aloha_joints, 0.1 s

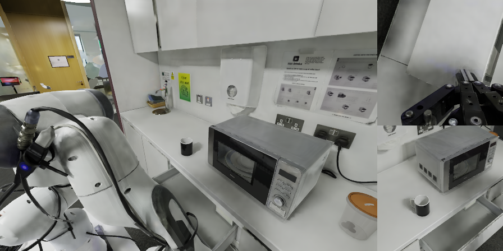R joints -66 19 -6 -142 73 125 -67, 271 -351 -82, 71 25 -66, 61 24 75, 0. Camera 44 -541 593, 66 63 -42, 68 -73 -3
[-1.146, 0.326, -0.110, -2.473, 1.280, 2.185, -1.162, 0.00]

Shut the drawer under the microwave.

[-1.111, 0.368, -0.038, -2.440, 1.518, 2.218, -1.173, 0.00]
